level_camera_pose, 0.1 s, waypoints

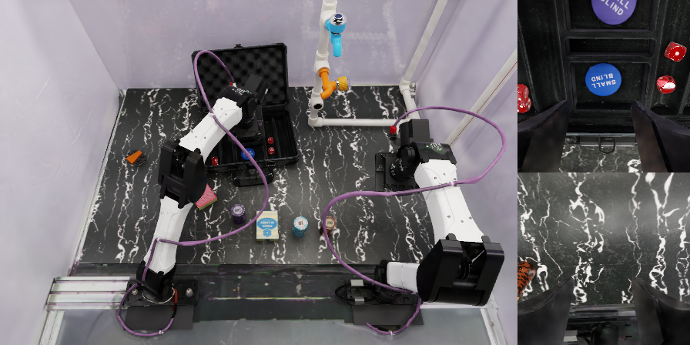R 342 814 420, 3 94 33, 100 0 -8, 57. L -59 863 637, -6 92 40, 99 1 13, 61. Camera 954, -2 86 51, 100 2 0
R585703355503594533600500492057 L485716409494592540599501513061

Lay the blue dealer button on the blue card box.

R586703355503594533600500492058 L487724409494591540599502512060
